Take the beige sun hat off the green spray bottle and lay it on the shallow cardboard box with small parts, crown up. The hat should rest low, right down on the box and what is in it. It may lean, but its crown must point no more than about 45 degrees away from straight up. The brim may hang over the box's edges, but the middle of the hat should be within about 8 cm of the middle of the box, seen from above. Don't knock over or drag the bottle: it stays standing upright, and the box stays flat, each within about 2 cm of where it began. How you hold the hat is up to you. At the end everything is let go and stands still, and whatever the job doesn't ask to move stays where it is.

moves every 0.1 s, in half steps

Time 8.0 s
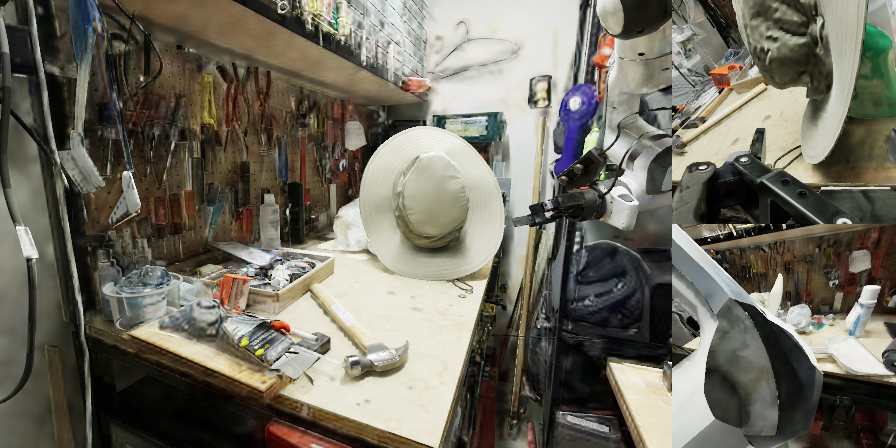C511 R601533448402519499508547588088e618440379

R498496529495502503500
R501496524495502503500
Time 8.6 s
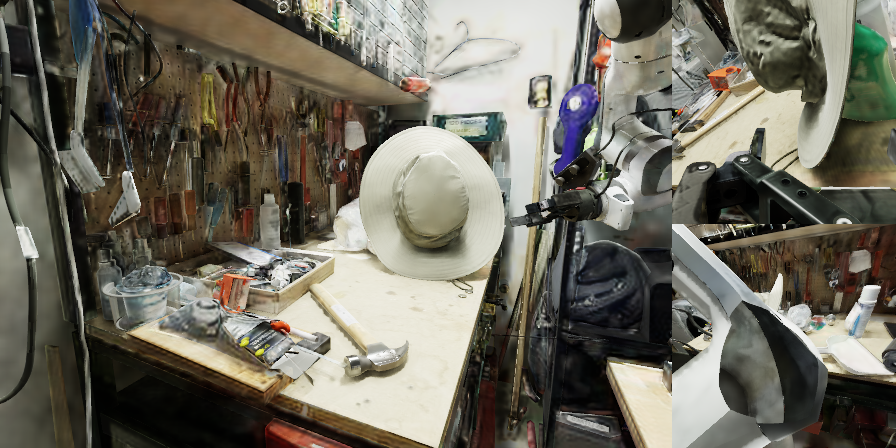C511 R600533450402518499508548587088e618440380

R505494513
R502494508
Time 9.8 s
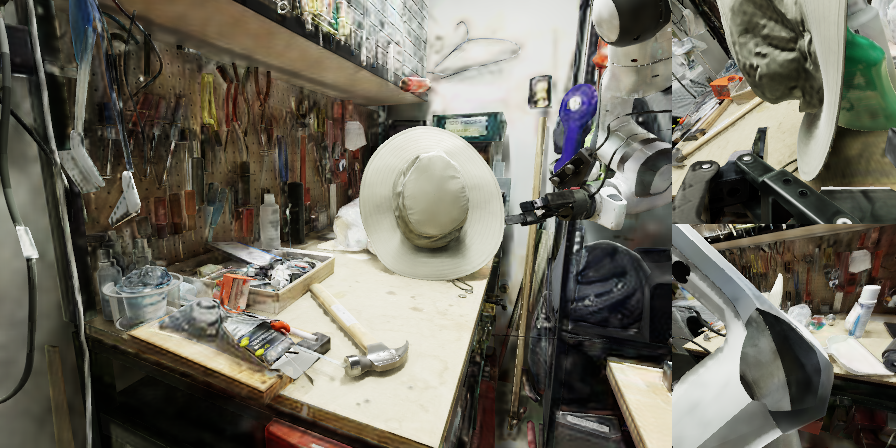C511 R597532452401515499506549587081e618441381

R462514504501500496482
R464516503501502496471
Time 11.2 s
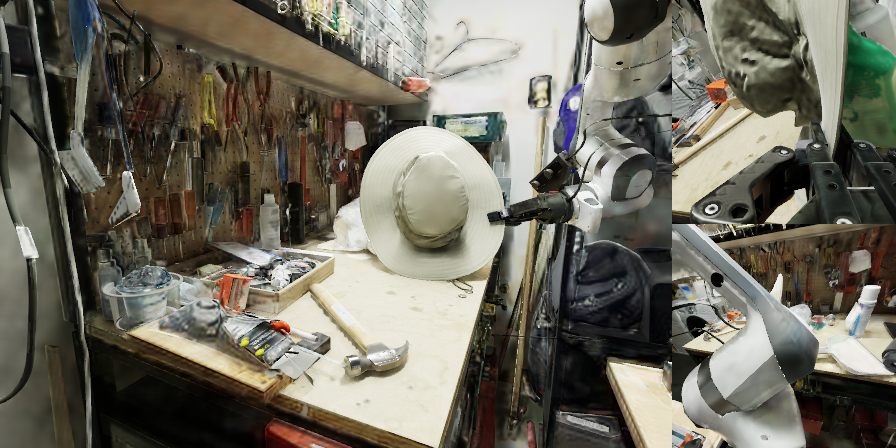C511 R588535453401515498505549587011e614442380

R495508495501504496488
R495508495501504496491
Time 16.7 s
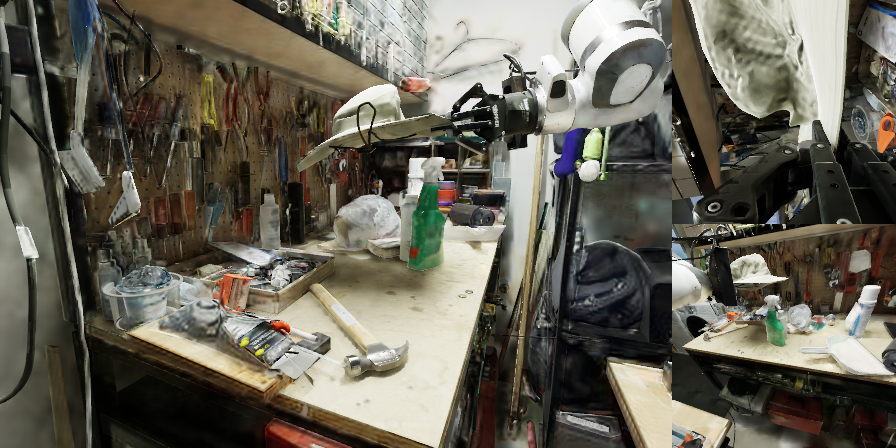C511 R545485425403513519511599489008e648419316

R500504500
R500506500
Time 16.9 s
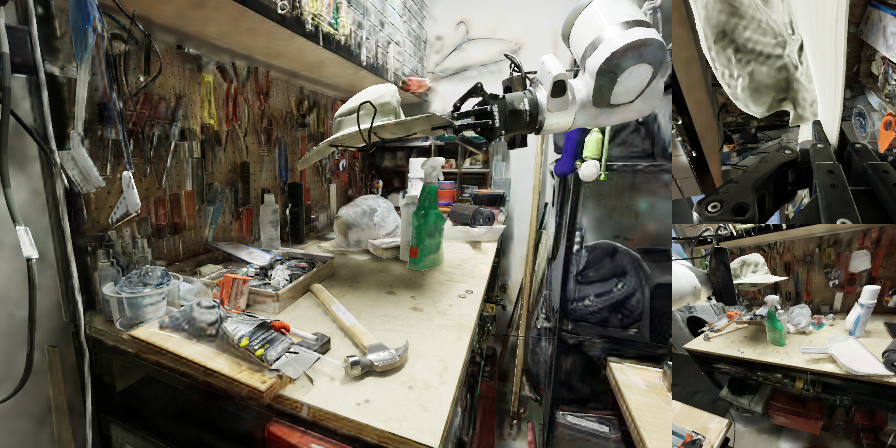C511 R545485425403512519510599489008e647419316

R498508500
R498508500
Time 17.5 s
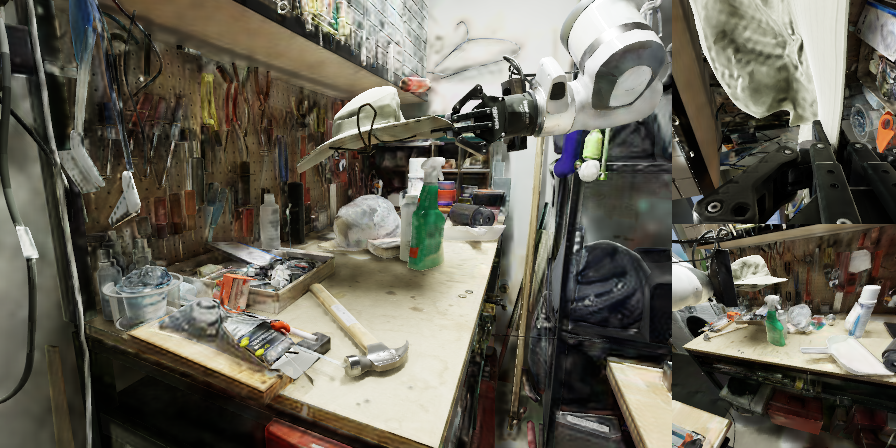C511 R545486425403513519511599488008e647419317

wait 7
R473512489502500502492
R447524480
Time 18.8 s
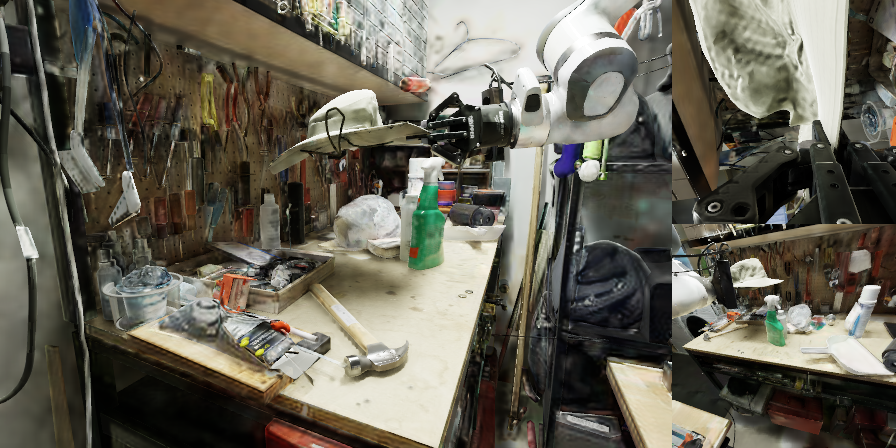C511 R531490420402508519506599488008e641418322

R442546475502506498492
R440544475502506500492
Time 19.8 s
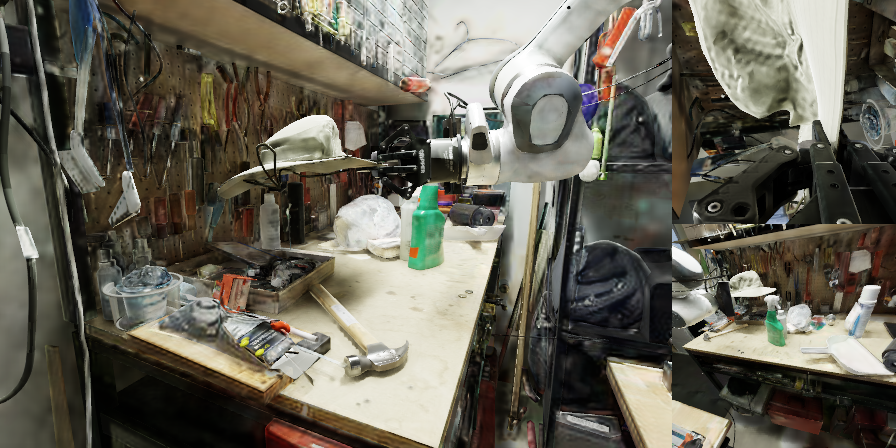C511 R508503412403505523503599488008e625417332

R424554479504504501492
R439546482
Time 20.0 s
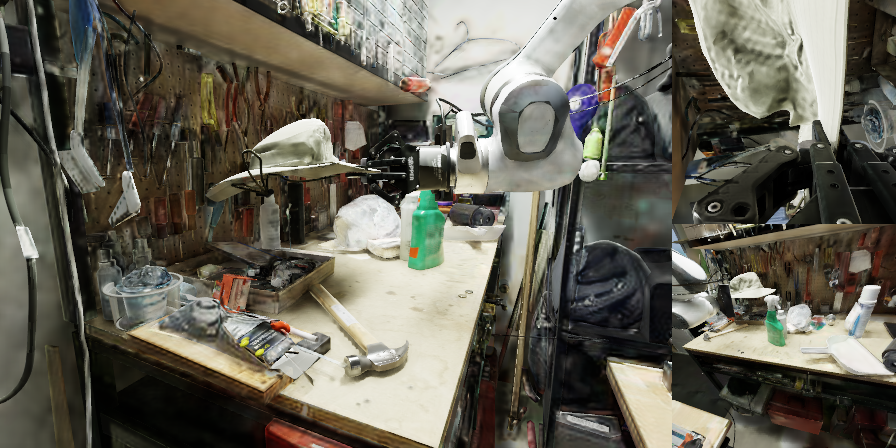C511 R503506410403504524501599488008e621418334

R439556482
R438560484
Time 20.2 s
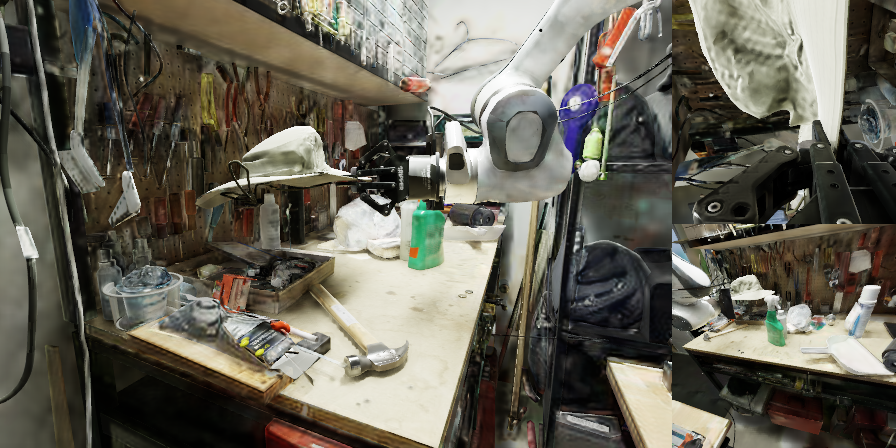C511 R499509409403504525501599488008e616419336

R431566483502502500492
R444556485
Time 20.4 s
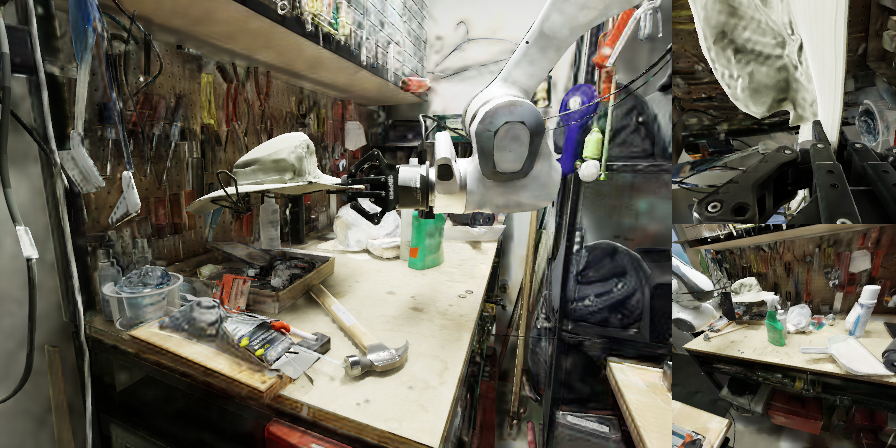C511 R495513408403503525500599488008e611420339

R449568492
R457578499
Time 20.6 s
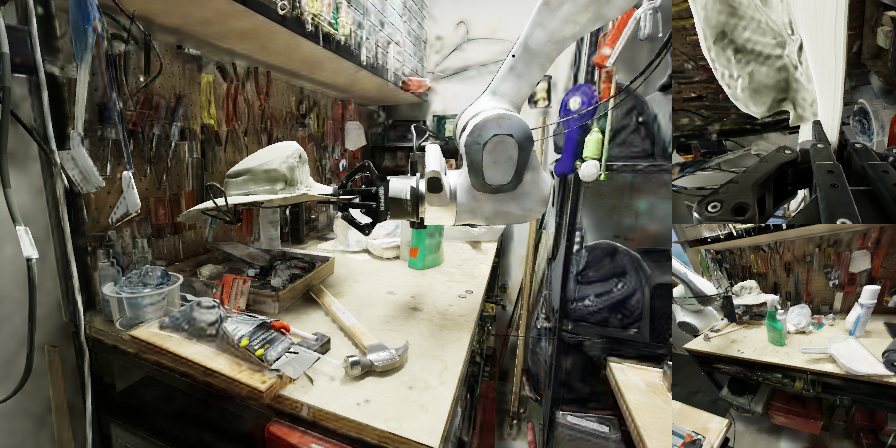C511 R492517408403503525500599488008e607421340

R458586502
R465570499
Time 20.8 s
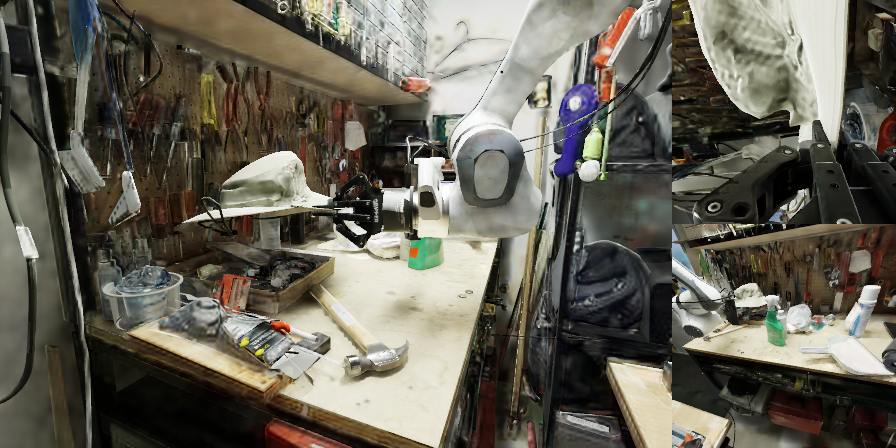C511 R489523408403503525499599488008e601424344

R467566499
R469558498
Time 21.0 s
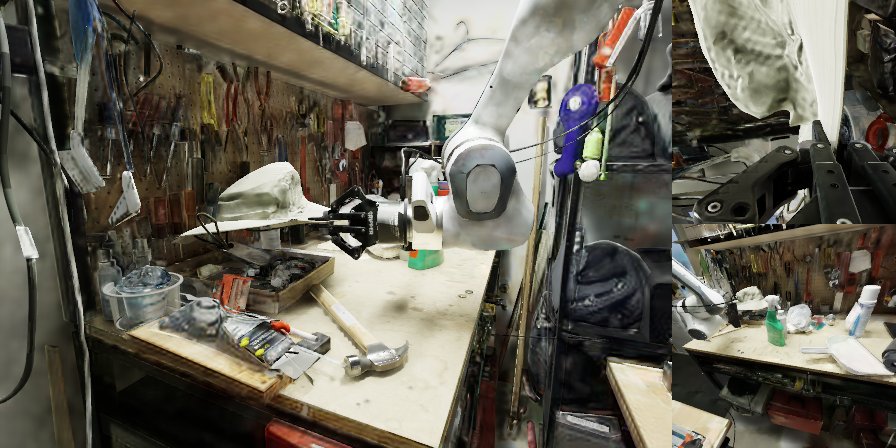C511 R487528409403503525500599488008e597426346

R473550497
R477548497
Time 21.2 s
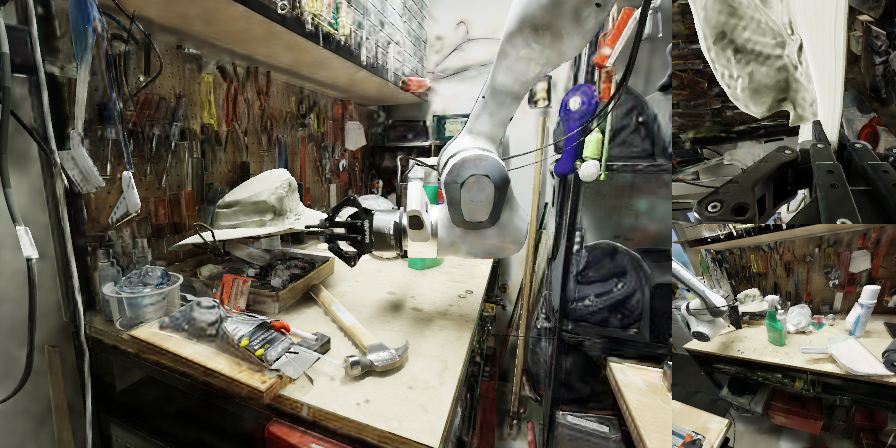C511 R486532409403503525500599488008e593428348

R479542496
R482536493
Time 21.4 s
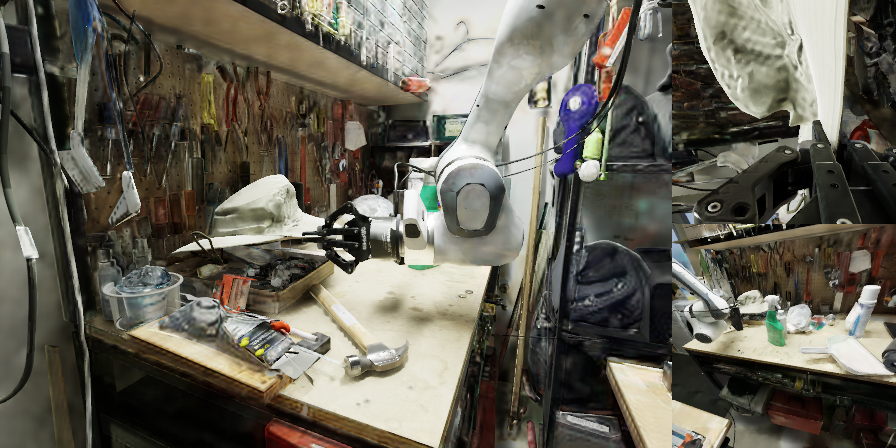C511 R485535410403503525500599488008e591430349

R486526493
R488520492
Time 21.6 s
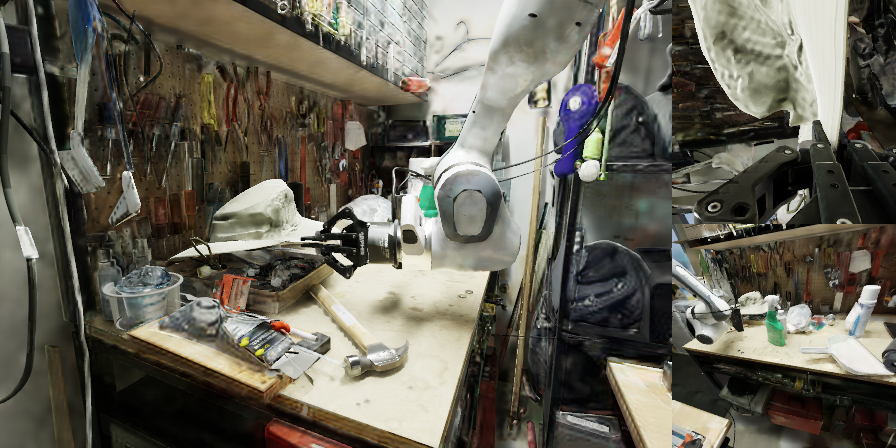C511 R484536410403503525500599488008e590431350

R488518492
R488518492
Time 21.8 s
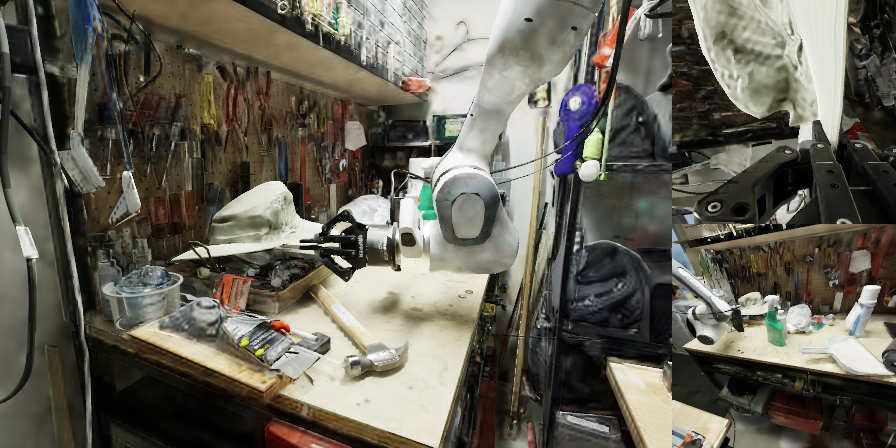C511 R484538410403503525500599488008e588432351

R488520492
R490520492
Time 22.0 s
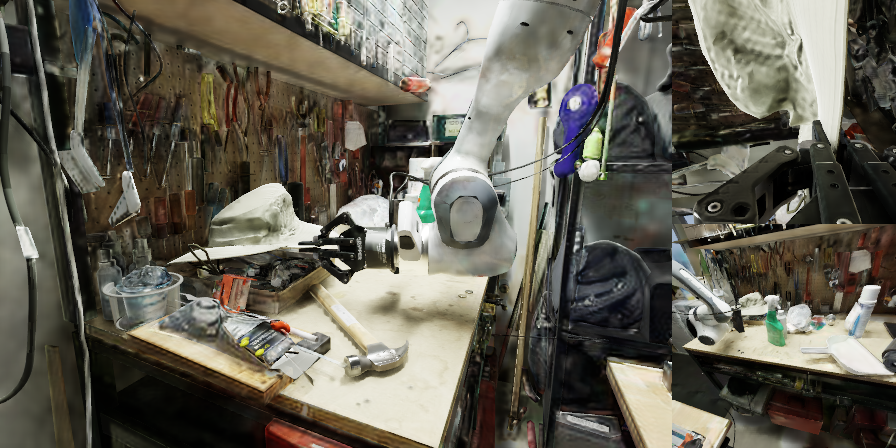C511 R483539410403503525500599488008e587433351

R492514491e498506511
R494510491e502502508
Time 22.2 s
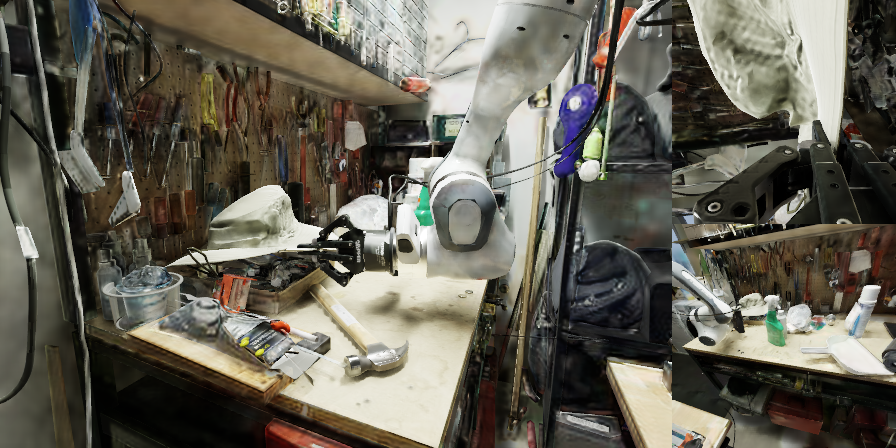C511 R482540410403503525500599488008e587434352

R496506493
R499504494
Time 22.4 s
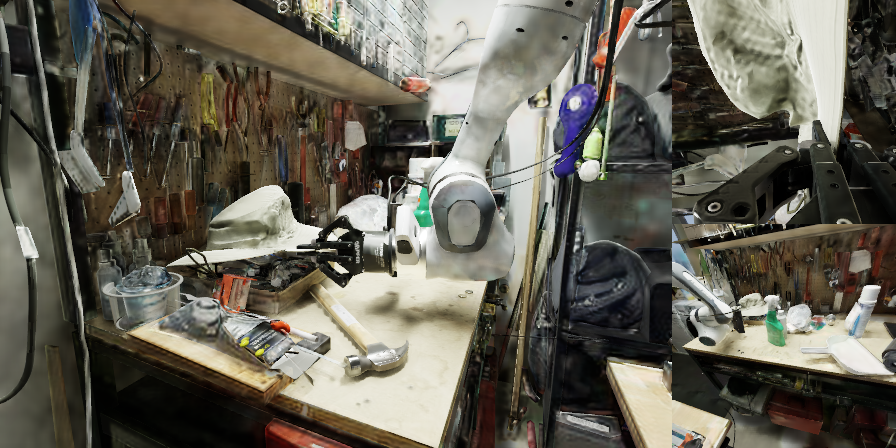C511 R482540410403503525500599488008e587434353

R499502494
R499502494
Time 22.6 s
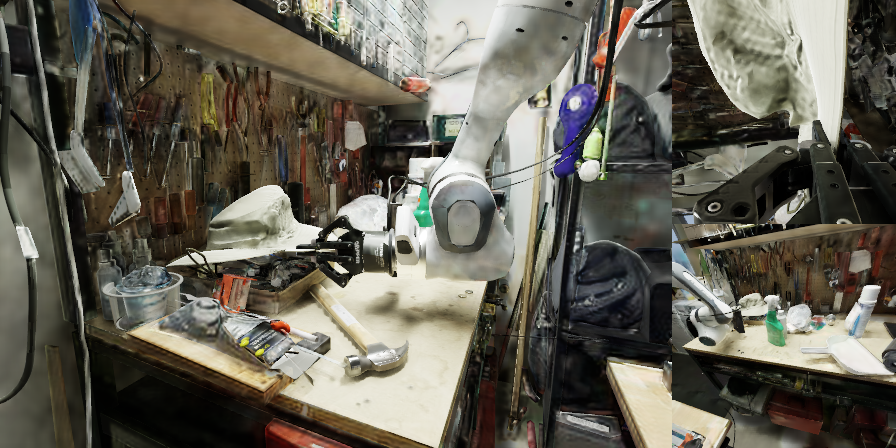C511 R482540410403503525500599488008e587434353

R499504494
R501504496
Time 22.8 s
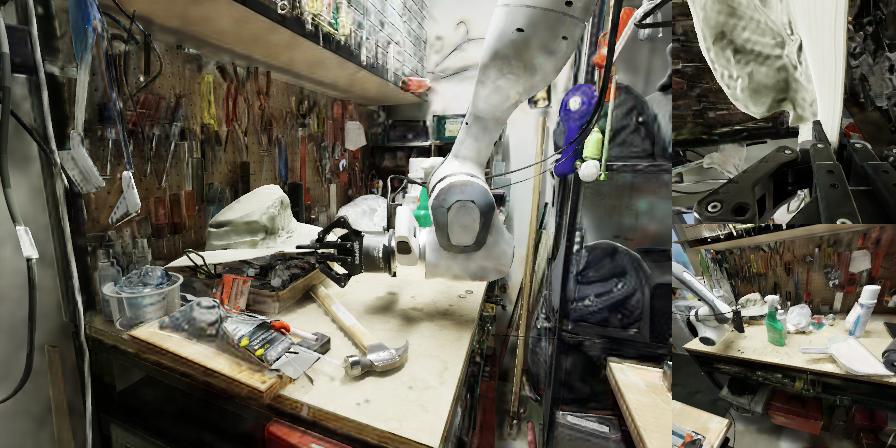C511 R482540410403502525500599489008e587434353

R502504498
hold
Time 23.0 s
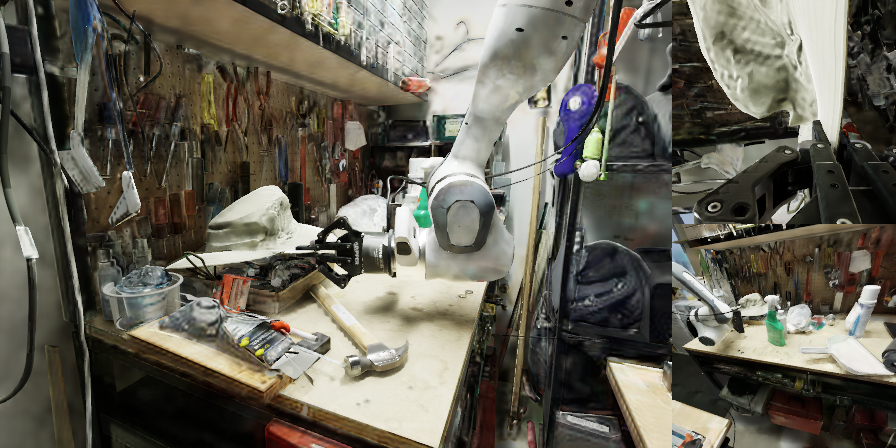C511 R482541409403503525500599489008e587434353

hold
hold
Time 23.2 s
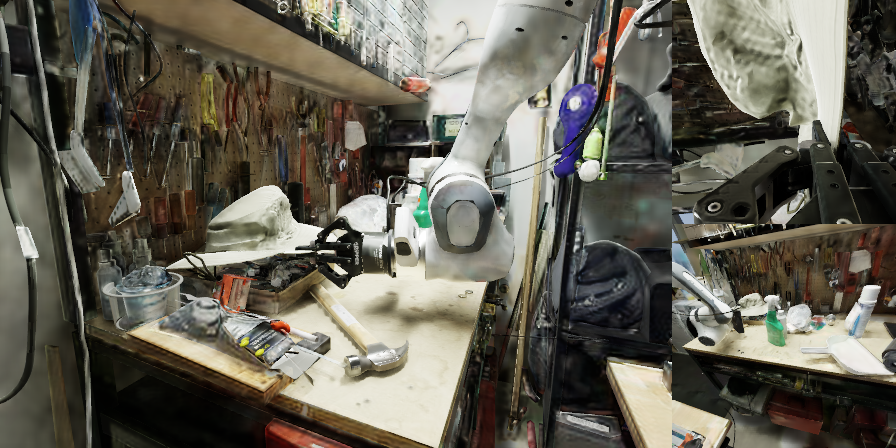C511 R482541409403503525501599489008e587434353

hold
R502500500499502496520
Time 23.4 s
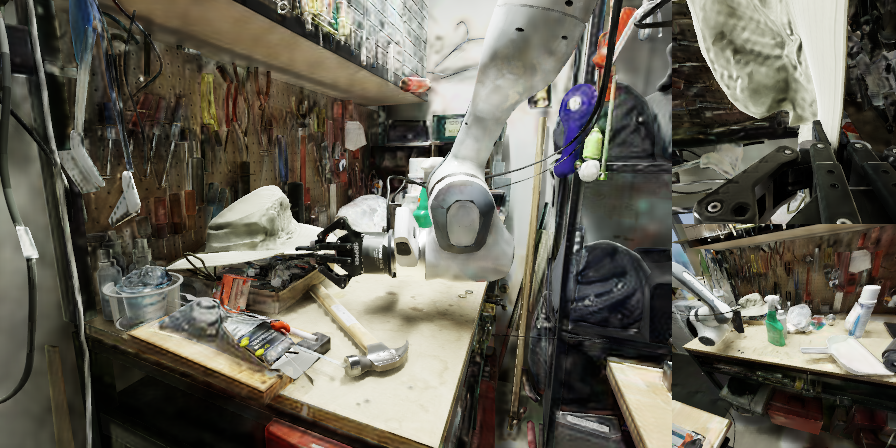C511 R482541409403504525501599489008e587434353

R502500500498502492520
R502498500498500490540
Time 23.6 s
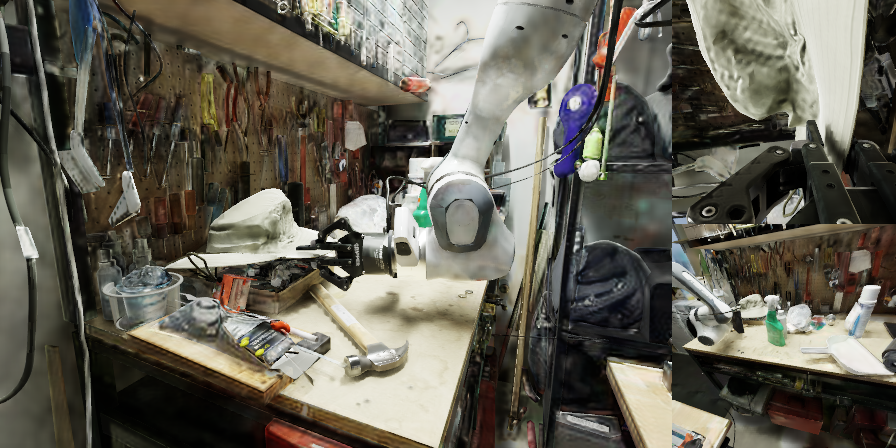C511 R482542410404506526503599489017e587434353

R500492498498500490531
R497488495496498491540
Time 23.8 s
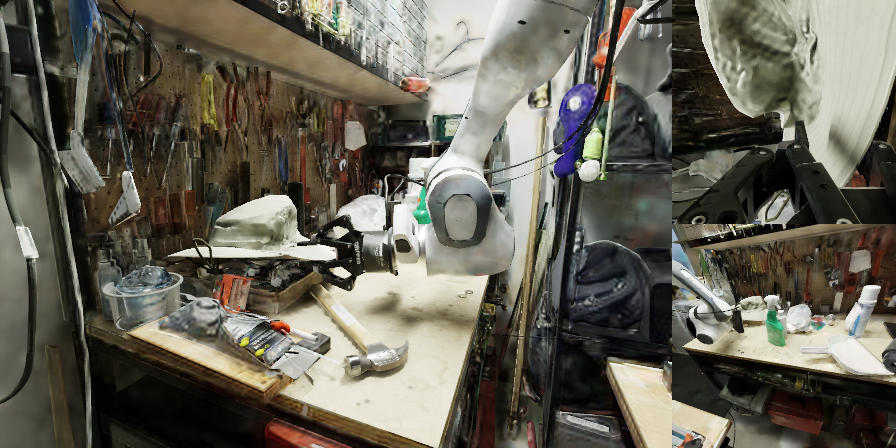C511 R483542410404509527506599488039e588433352

R496490493496498491534
R496490491494496491540
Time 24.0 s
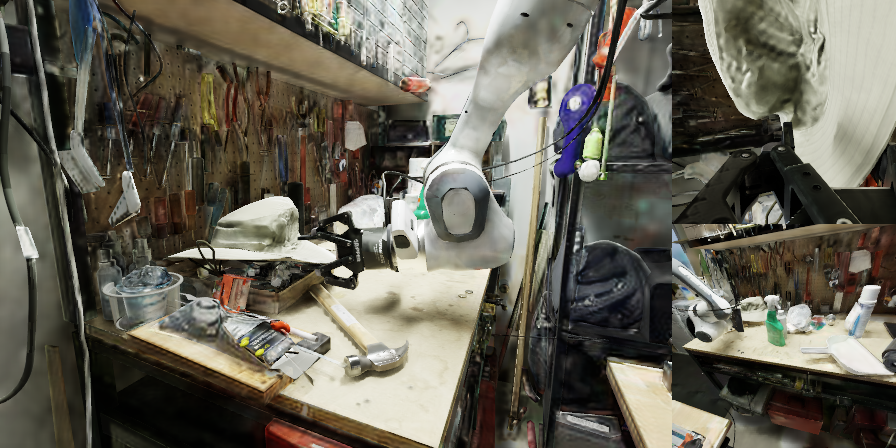C511 R483542411405512527509599488056e589432351

R496492489494496491537
R501494485495496495528
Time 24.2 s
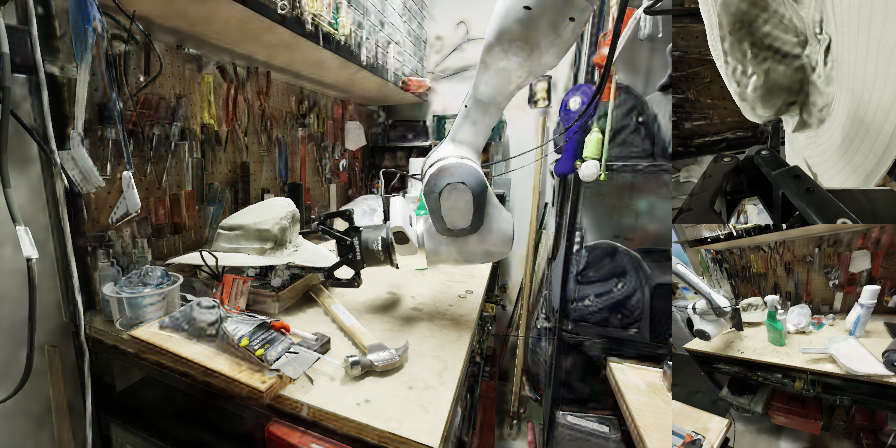C511 R483542411405515527512599488073e590431350

R509494482495496497520
R522494479496496499511
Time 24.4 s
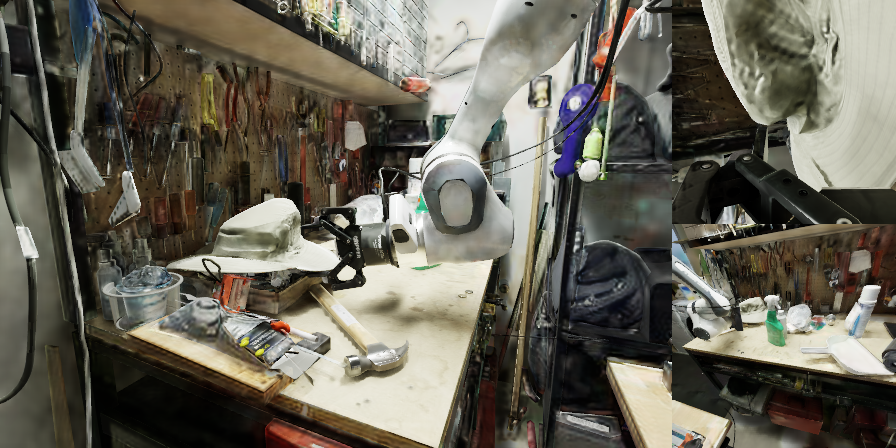C511 R483541411405516528513598488087e590431350

R533494473496496501500
R551490467496494501500
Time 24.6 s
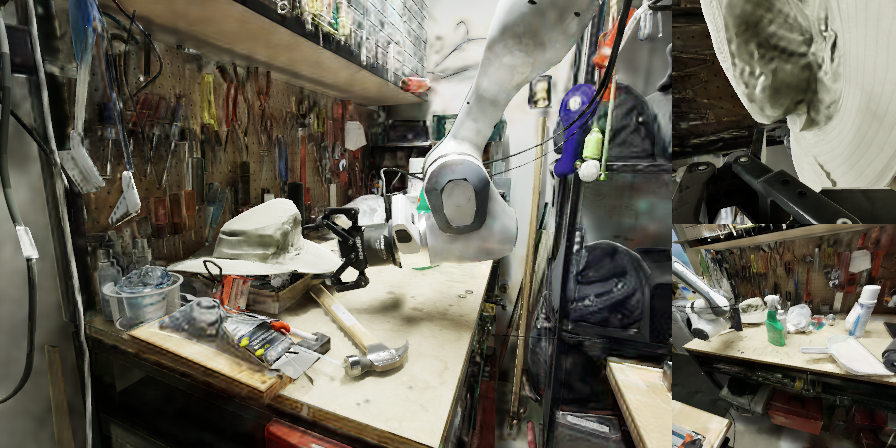C511 R484542410405516528513598487088e591431350

R564484465496494503500
R576472462497494505500
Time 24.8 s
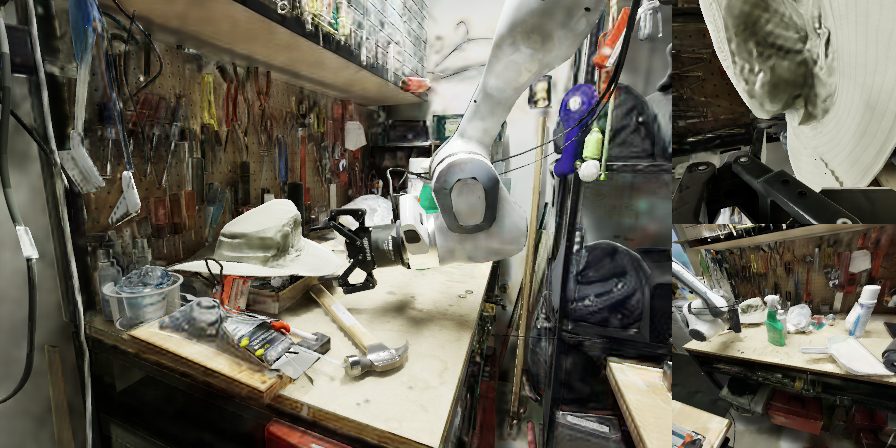C511 R488542408406518528515598486088e593429348

R580464459497494505500
R562466465497494507500
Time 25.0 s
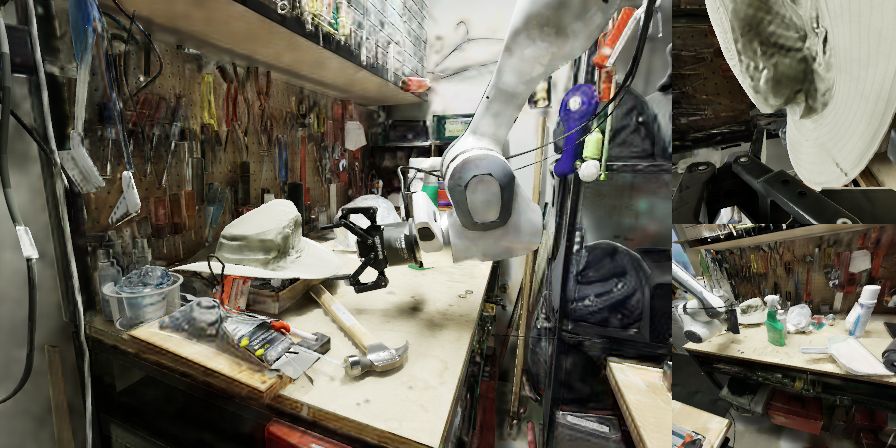C511 R493541407406518528515598486088e596427347

R554462467499494506500
R549462468499494506500
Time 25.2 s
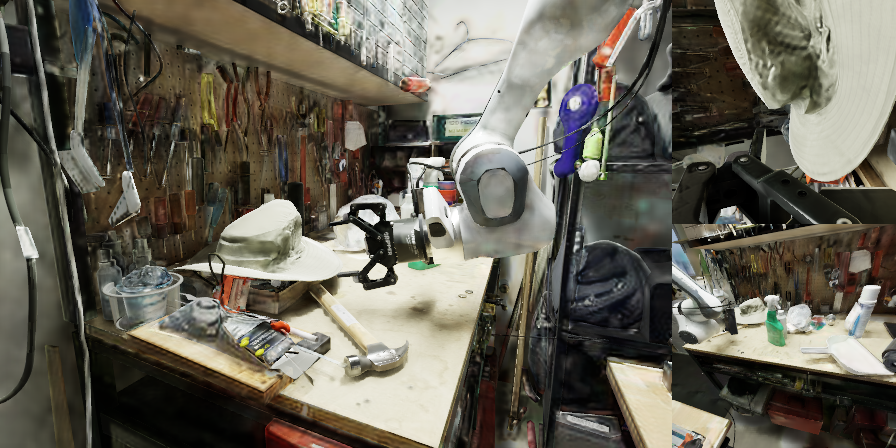C511 R496540406406518528515598486088e599425346

R545464468499494506500
R543466471497494507500
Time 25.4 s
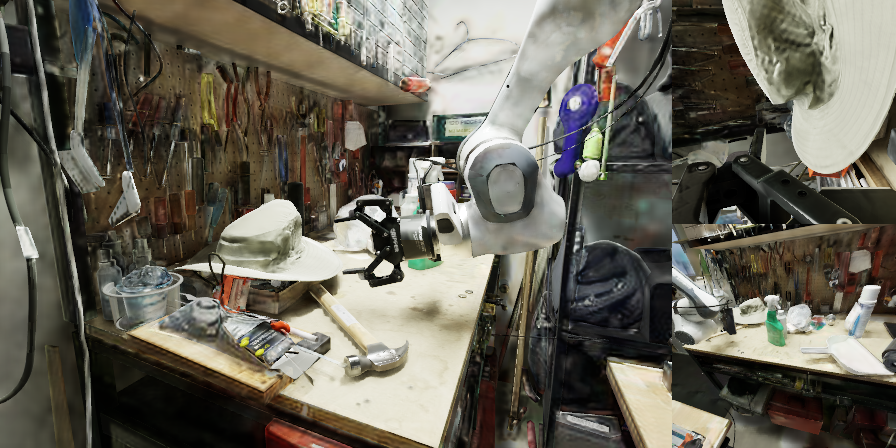C511 R499537404406518528515598486088e602424344

R534474475497494507500
R538470474497494507500
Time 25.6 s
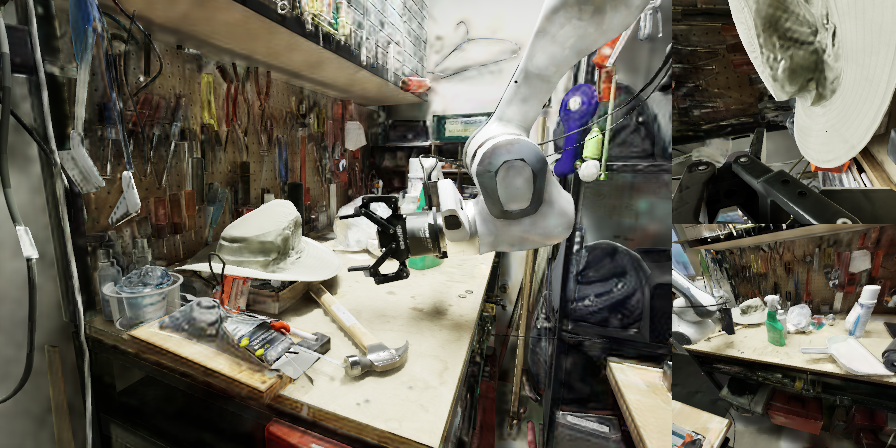C511 R500536404406518528515598487088e604423343

R541466473497494507500
R534470475497494505500
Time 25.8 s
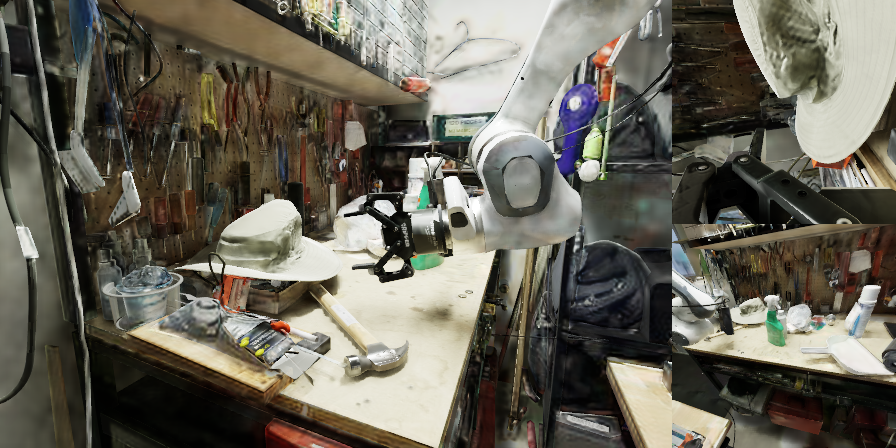C511 R503535403406517528514598487088e606422342

R526476478497494505500
R517482482497494505500
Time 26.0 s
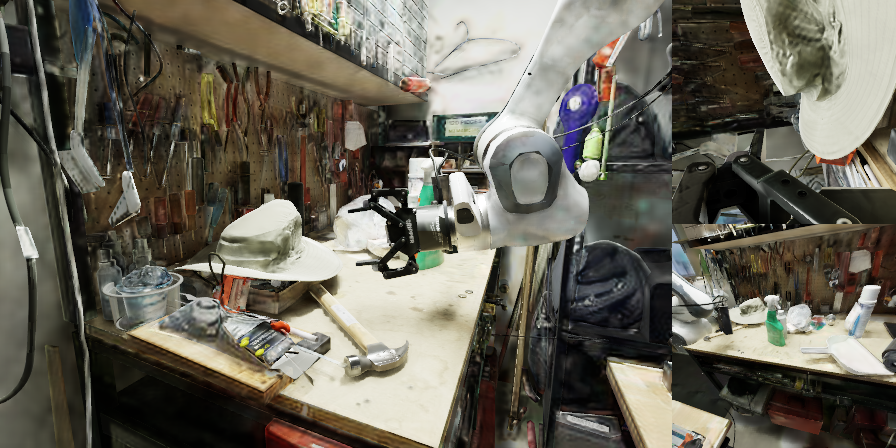C511 R504533402405517528514598487088e608421340

R513490485497494505500
R511494485496494503500
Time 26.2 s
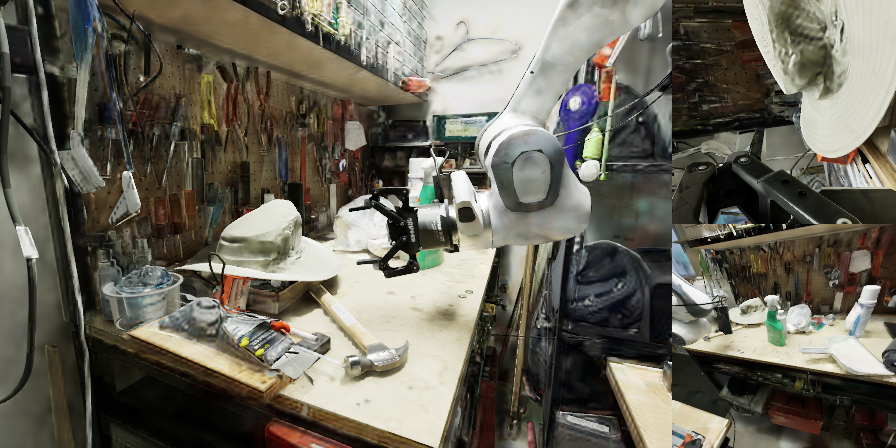C511 R504533402405517527514598487088e609421340

R510496488496494503500
R508494490497496505500
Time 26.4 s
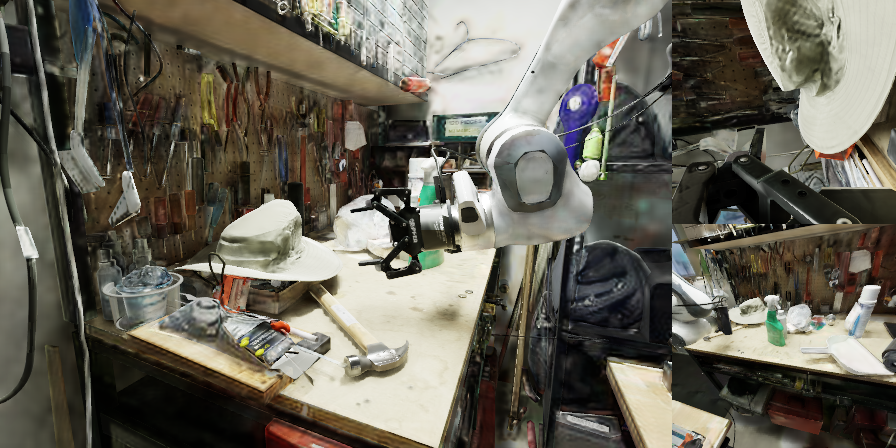C511 R505533401405517526514598487088e609420340

R505492493
R501494494
